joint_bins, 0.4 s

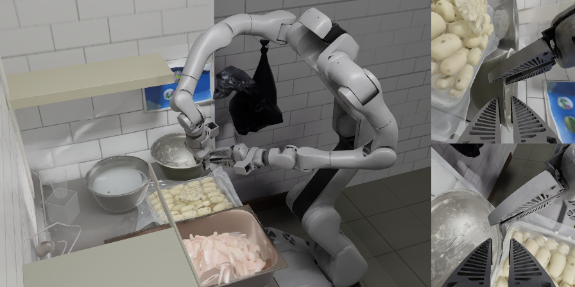R joints 53 2 -146 -67 6 59 54, 397 -131 124, -21 -35 -91, -40 88 -25, 35. L joints 86 12 28 -119 -80 14 7, 352 -151 136, 68 -68 -28, 20 -19 96, 24. Camera 897 1425 1345, -28 -78 -56, -94 34 0

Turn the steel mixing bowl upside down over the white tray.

128 128 128 128 127 128 128 78 128 127 128 129 128 128 128 51
